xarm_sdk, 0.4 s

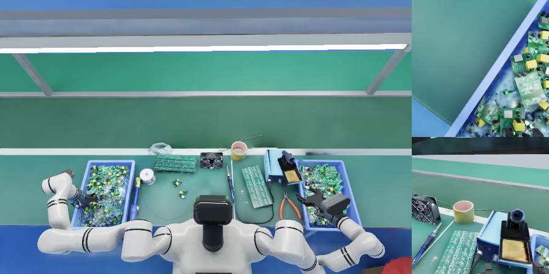R 237 -409 199, 75 33 -57, 41 -91 1, 62. L 217 567 105, 11 2 -99, 58 -82 5, 33. Camera -149 9 1279, 53 2 -85, 1 -100 -1
right.set_servo_cartesian([237.0, -408.8, 199.4, 179.2, -55.3, 24.8])
right.set_gripper_position(850)
left.set_servo_cartesian([216.7, 567.4, 104.6, 177.0, -5.7, 35.6])
left.set_gripper_position(451)

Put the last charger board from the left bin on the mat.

left.set_servo_cartesian([226.6, 572.1, 89.4, 177.0, -5.7, 35.4])
left.set_gripper_position(470)
